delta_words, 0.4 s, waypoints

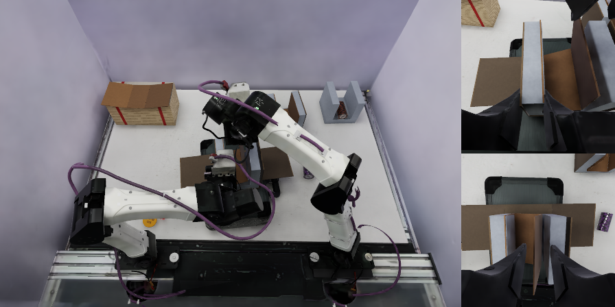R 16 664 485, 0 76 64, 99 -7 9, 34. L -42 735 407, -7 26 96, 100 -1 7, 27. Camera 949, -2 84 54, 100 2 0

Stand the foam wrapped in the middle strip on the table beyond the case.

R left 1 down 28 near 5 tipnear 1 close 1 L right 0 tipaway 0 close 7
